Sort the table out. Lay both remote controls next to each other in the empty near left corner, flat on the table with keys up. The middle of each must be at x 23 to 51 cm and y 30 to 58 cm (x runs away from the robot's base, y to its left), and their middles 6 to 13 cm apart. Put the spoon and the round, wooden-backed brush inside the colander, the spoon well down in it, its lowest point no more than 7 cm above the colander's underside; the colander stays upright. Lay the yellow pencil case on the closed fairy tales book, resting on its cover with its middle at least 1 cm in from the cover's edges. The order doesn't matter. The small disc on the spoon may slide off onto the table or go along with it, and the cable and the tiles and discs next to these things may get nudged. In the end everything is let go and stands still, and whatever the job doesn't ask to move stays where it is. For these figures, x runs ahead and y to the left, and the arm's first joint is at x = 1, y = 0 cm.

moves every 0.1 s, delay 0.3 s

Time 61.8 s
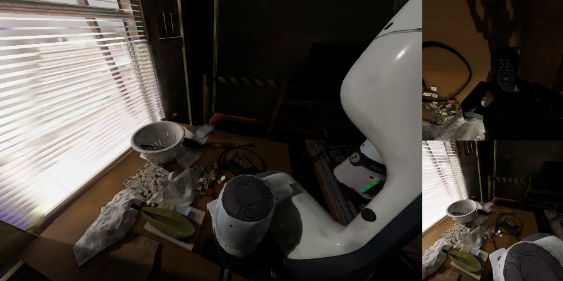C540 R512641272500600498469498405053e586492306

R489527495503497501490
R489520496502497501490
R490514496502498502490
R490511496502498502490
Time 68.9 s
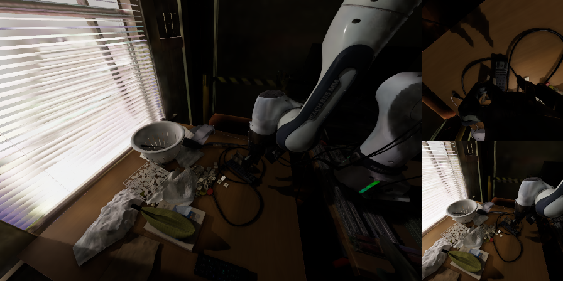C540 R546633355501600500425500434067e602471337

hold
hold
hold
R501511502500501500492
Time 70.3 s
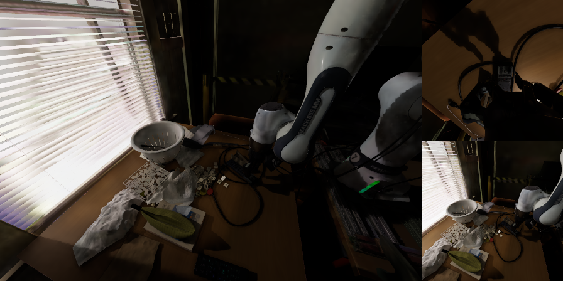C540 R548644355500600500424500435059e592479340

R495514502
R495511502
R496509502
R496509502
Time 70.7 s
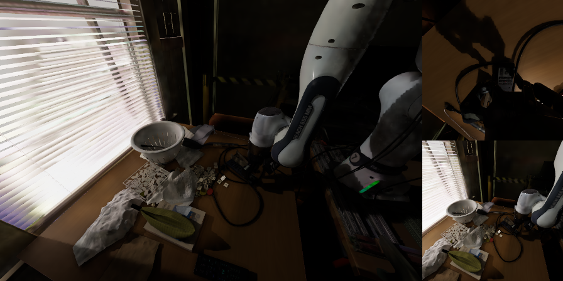C540 R548648355500600500424500435059e589481341

R496509502
R497509502
R497507501
R498504501
R499502500
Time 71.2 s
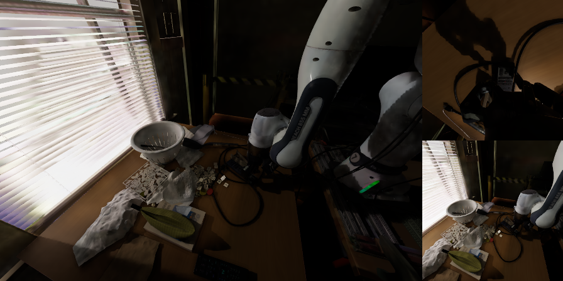C540 R547649355500600500424500435059e588483342

hold
hold
R500499500500501500460
R500499500500501500460
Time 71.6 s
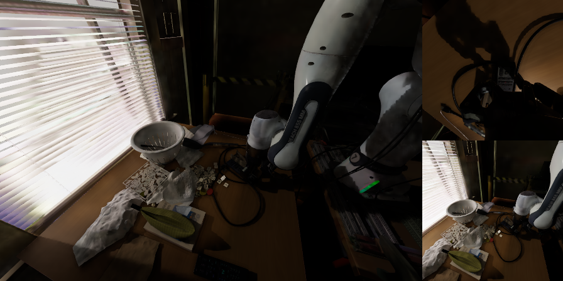C540 R547650355500600501424501435059e587484342

R501499500500501500460
R504500501500501499460
R505500501500501499460
R505500501500501499460
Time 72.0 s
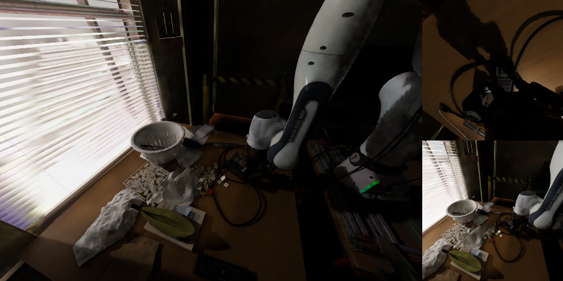C540 R545650355499600500424500435044e587484342

R505500501500501499460
R505500501
R505500501
R505500501
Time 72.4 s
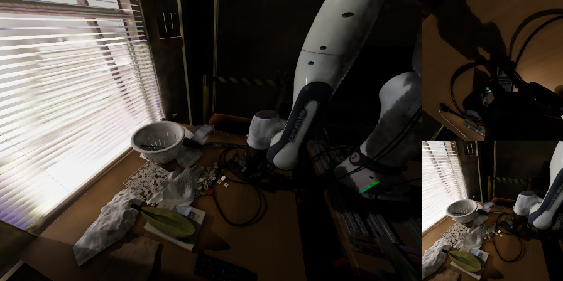C540 R545650355500600500424500435044e587483341

R505500501
R505487501
R505475501
R501460488500497499490
R495447473499494500490
R486453446499488501490
R481465424499483501490
R480479413500481501490
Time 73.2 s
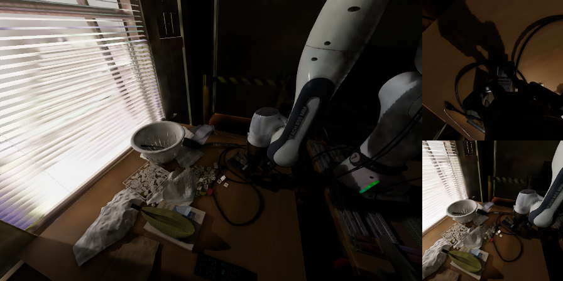C540 R546644354501600501425501434044e591480337

R479490411500480500490
R477495414501480500490
R472497416501480500490
R470499420501480500490
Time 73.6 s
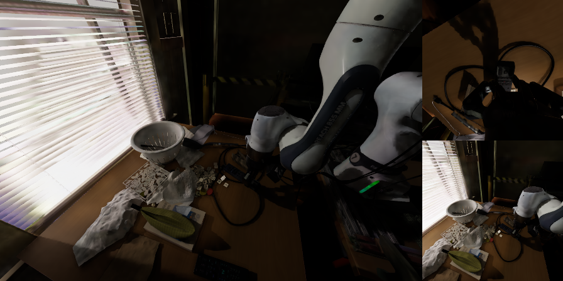C540 R542639333501600500437500423044e596476329

R470502423501481500490
R471503428501483500490
R473504432501484500490
R475506438501486500490
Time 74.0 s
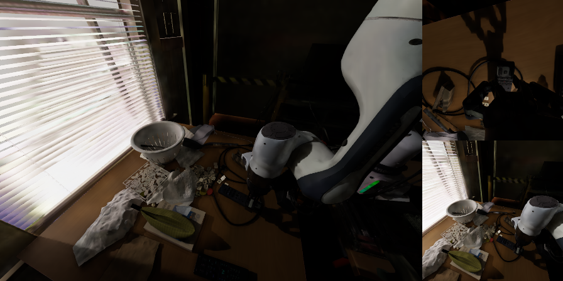C540 R537638309501600500454500411044e596478319

R477508443501487501490
R480515454501489501490
R483521463501492500490
R487525474501495500490
